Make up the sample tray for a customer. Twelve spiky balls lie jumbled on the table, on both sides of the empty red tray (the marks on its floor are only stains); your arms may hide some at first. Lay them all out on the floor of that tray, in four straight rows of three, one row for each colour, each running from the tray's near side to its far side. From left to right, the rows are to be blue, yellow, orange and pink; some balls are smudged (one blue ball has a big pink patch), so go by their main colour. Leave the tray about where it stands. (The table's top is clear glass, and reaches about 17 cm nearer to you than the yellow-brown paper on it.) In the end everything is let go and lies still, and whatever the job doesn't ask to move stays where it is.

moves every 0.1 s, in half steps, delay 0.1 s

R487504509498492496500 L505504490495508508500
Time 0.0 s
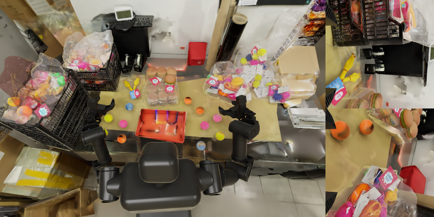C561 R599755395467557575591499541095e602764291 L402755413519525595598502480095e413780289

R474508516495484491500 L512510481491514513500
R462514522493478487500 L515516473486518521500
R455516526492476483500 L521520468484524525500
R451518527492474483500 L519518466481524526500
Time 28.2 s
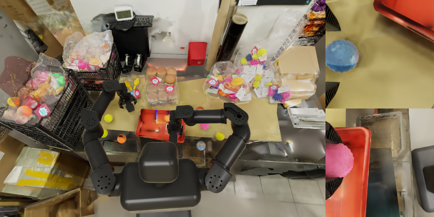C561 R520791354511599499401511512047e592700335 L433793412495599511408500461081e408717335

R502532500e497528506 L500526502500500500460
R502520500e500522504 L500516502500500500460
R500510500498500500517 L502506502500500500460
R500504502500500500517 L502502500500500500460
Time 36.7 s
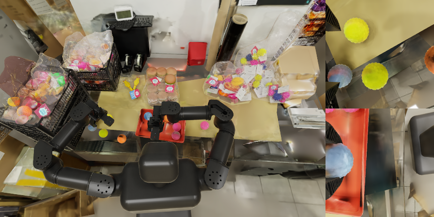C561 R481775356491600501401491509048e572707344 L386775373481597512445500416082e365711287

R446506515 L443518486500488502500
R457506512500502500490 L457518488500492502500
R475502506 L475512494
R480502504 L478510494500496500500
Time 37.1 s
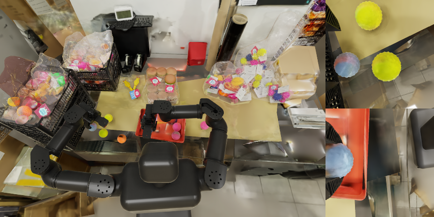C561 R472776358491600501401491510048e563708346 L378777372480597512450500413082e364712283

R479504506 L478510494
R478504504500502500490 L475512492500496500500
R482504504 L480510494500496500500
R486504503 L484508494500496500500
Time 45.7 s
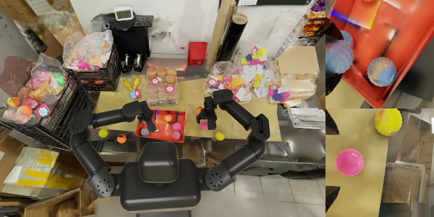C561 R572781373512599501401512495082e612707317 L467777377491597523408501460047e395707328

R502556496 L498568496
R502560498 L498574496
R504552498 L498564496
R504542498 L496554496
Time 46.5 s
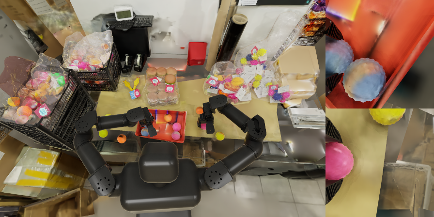C561 R573796373512599501401512494050e611711318 L468795377491597522408500461048e397713329

R498502498500500500460 L498506500500500500515
R500502498500500500460 L498504500500500500506
R500482498500500500460 L498482498
R498460498500500500460 L500460496
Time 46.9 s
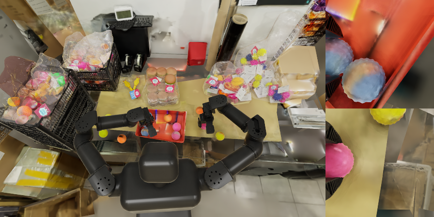C561 R573795372513599501401513494048e611710318 L467794376491597522408500460062e396712329

R494426501500494502490 L497426492498498500500
R490408503500488502490 L493406487496498498500
R470414515502484500490e486480517 L476414482496496496519e462478472
R452430519502480500490e473482532 L459432472494494495519e452486461
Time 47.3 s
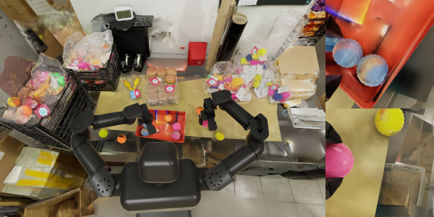C561 R571779373513599501402513487047e610706320 L465779373491598519409500459066e392708325

R436458518500480500490 L445462463492494495515
R436476520502482500490 L443476464494494495506
R434490520500482500490 L439490462492494495500
R434496520500482500490 L439496464492494495500
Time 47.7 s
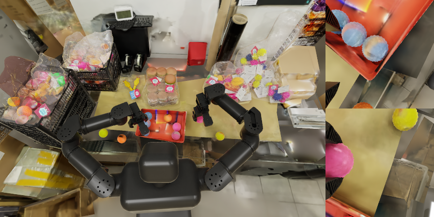C561 R558773377512599504404513473047e602704327 L454773366494599513411501454081e382707316

R430500519500482500490 L437502464492494497500
R432504520500482500490 L439504462492494497500
R432506520500482502490 L439508462492494495500
R432508518500484502490 L439512462492494495500
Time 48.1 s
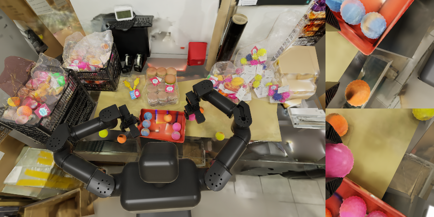C561 R543774381511599505409512461047e592703335 L442774358497600507413501450081e374709305

R438508516500484500490 L445516465494494497500
R446508515500486500490 L455518470494496497500
R457508512500490500490 L464516474494496497500
R477504506 L479510486
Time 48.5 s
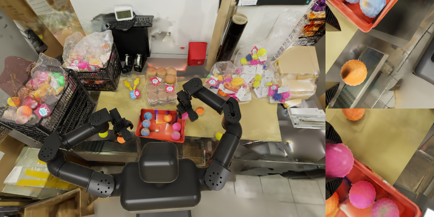C561 R532775384511599506413513452047e582704340 L432777353498600503415500447081e368710296

R482504504498496500490 L483508488
R479504506500494500490 L483510486496500498500
R477506506 L481512486
R483504504500496502490 L485510490
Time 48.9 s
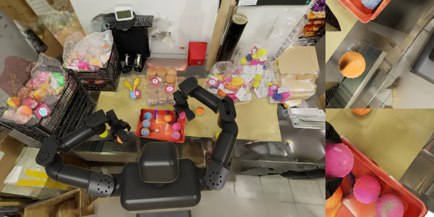C561 R529776385511599507415513449047e578705342 L429778350499600502415500447081e367711292

R486504503 L487508493498498500500
R488504503498498500490 L489506493
R488504503500496500490 L489506493
R488504503 L489506493498498500500
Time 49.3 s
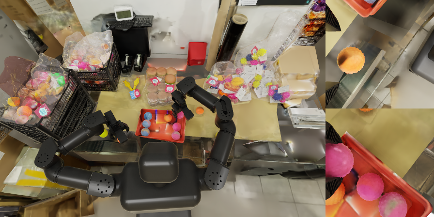C561 R526777386511599507416513447047e574705343 L427779349500600501416500446081e366712289

R488504501 L489506493
R492502501498498500490e490490503 L493506493
Re494490501 L496504496
L498502498
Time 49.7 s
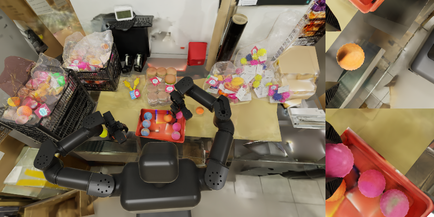C561 R524777386510599506417512446047e573705344 L426780349500600500416500445081e366712288

hold
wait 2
R502522500 L498522498
R502546500 L498542500
R498564496 L500556496
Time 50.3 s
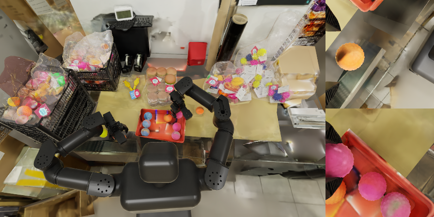C561 R525781387511599507417514446047e573707344 L425784349500600501416500445081e366713288

R496568496 L500560498
R496560496 L500554498
R496550496 L500546498
R494532497 L500530500498500500460
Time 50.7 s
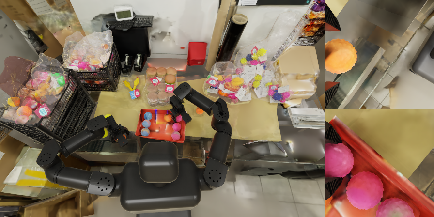C561 R525794387511599507417513446047e573715344 L425795348500600500416500446078e366715289

R496520496 L500518498498500500460
R496508498500500502516e504492500 L500508502500500500460
R496506498500500502516e504488500 L500502500500500500460
R500502500500500500515 L500502500500500500460
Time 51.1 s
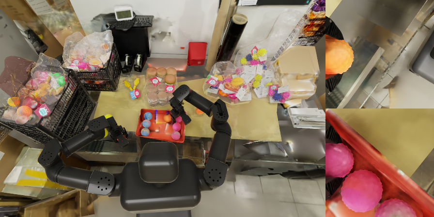C561 R525795386510599507417512446056e573716344 L425796348500600500416500446048e366716290

R502502500500500500507 L500504500500500500460
R498478500 L500482500500500500460
R496458498 L500462500500500500460
R502430498502506502500 L506428505
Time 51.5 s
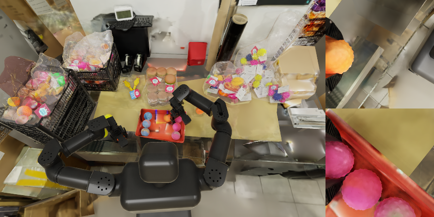C561 R524792386510599506417512446062e574712344 L425793348500600499416499445047e366715290

R509414493500510504500 L509410507
R531422487501516506520 L531414517
R548438481501522506520 L550426523
R561462472499522506516 L562450524
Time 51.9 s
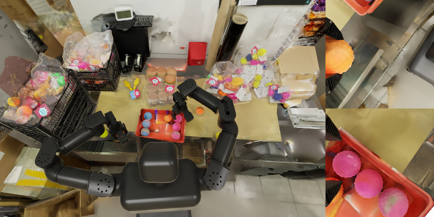C561 R530777383507600505411508456076e582704340 L431778349500600499416499445047e367711293

R557476471499518506506 L562468524
R559490470497518506500 L562482520
R559494470499518506500 L564488520
R561498470499518506500 L564492522e535500558
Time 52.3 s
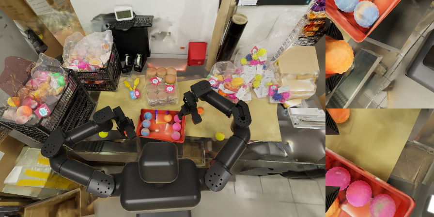C561 R542773378503600504405504469082e597702331 L444774353500600500416500446047e373709304

R559500470499518508500 L566496522
R559500472499518508500 L564500520
R559500472499518508500 L564498520
R557500471497518506500 L566498520
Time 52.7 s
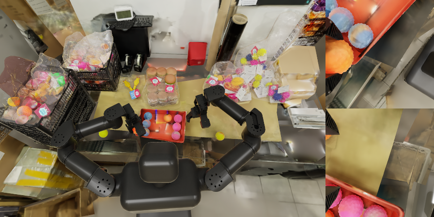C561 R555773372499600504402499481082e609704320 L456773358500600500416500446047e381708315

R557500469497518506500 L566498520
R559500470499518508500e542520440 L566500520
R561500472499518508500e540522438 L566498520
R559502472499518508500 L566498520e556484542
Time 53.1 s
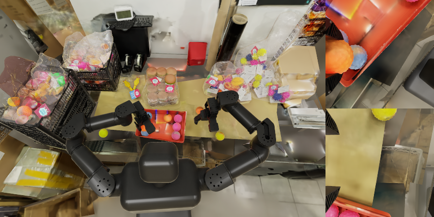C561 R569773366494600503400494496082e618707307 L472773362500600500416500446047e393707326

R557502471499518508500 L566498520e557482538
R557504469499518508500 L562500524
R557508471499518506500 L564502522
R559512472497520506500 L564504520
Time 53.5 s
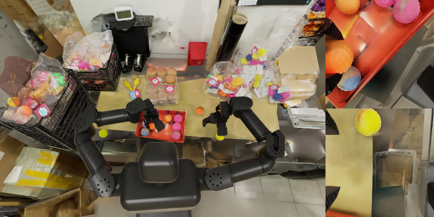C561 R579774360490599504401490507082e623709296 L483774366500600500416500446047e403706332

R559514472497520508500 L567506518
R555516475499518508500 L561506518
R546518478500514504500 L551506515
R536516481498512504500 L541504514
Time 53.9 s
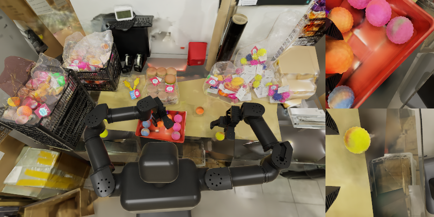C561 R591777355486599505403485520082e626711287 L495775369500600500416500446047e414707337

R519510490498506502500 L523502508
R517508492500506502500 L520502506
R517508492500506502500 L521504508e522490504
R519510490500506502500 L524504506e524490504
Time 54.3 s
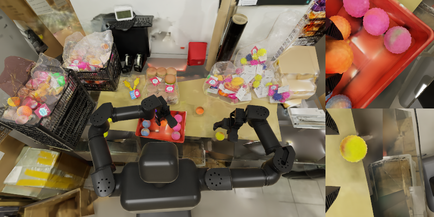C561 R594778354485599505404484524082e626712283 L500776370500600500416500446047e419707339

R515508491500504502500 L515500508
R513508491498504502500 L514498505
R511506493498504502500 L512500503
R511506495 L512500503
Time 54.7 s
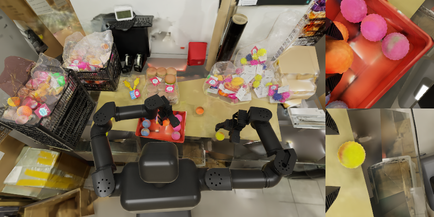C561 R596779353484599505405483526082e627712281 L502776371500600500416500446047e422706339

R511506495500504502500 L512502503
R511508495 L514502503
R507506495 L508502501
R502502496 L504500500
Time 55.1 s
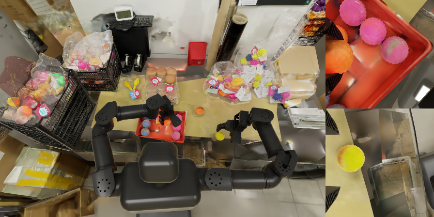C561 R598780352483598505406482528082e627712280 L504777372500600500416500446047e424706340

hold
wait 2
R500522498 L502522500
R498542498 L500546500
R496556498 L498564498
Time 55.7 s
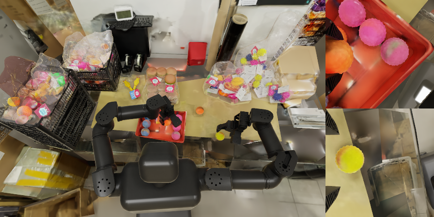C561 R598784352483598506406482528082e627712280 L504781372500600500416500446047e424708340

R492560499 L498568498
R492552499 L498560496
R492542499 L498550498e502538500
R494528501500502500460 L500532500e500532500
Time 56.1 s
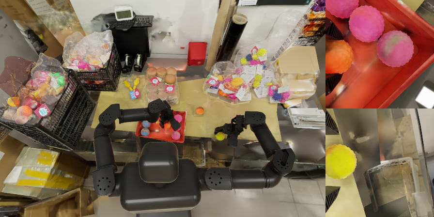C561 R597794352483598506406482528082e627713281 L504793372500600501416500446047e425714340

R494518499500502500460 L502522496
R496508500500500500460 L502508500500500500516
R500504498498500500460 L502504500500500500516
R500504498498500500460 L502502500500500500515
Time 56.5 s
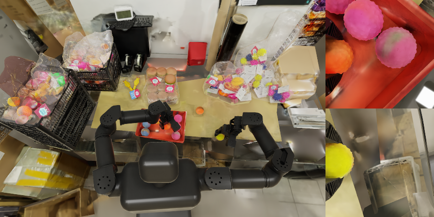C561 R597796352483598506406482529049e627713282 L504795372500600500416500445057e425717340

R500504498500500500460 L500502500500500500506
R500482498500500500460 L500480500
R500462498500500500460 L500458500
R494430503 L494424501
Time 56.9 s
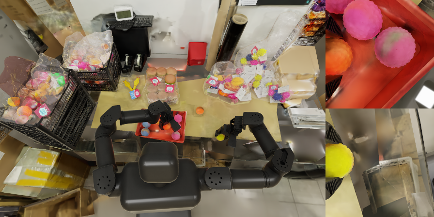C561 R597793351483599505406483529047e627713281 L504792371500600499416499446062e424715340

R487408507502498500490 L486406503
R463416508 L464414503502498498520e457466490
R445432509502496500490 L446432499502500498520e443472484
R433456506502494500490 L434458496500500500516
